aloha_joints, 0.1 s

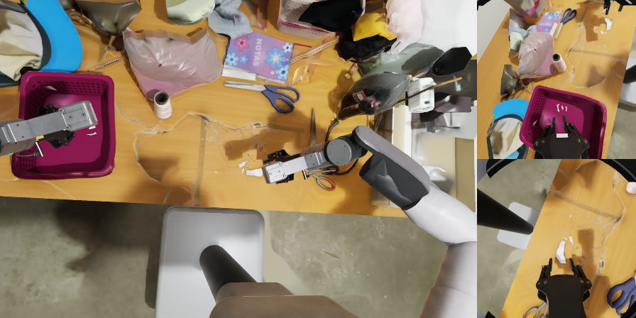R joints 67 43 -87 -98 14 27 64, 354 -60 59, -12 35 -93, 94 34 1, 44. L joints -98 94 110 -94 -25 11 -55, 413 447 148, 39 -26 -88, -88 -39 -28, 18. Camera 262 210 862, 14 -21 -97, 6 -97 22
[-1.717, 1.632, 1.922, -1.644, -0.442, 0.192, -0.962, 0.25, 1.165, 0.758, -1.511, -1.715, 0.246, 0.476, 1.117, 0.63]

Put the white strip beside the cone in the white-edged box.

[-1.717, 1.632, 1.922, -1.644, -0.442, 0.192, -0.962, 0.26, 1.142, 0.739, -1.523, -1.692, 0.238, 0.467, 1.093, 0.63]
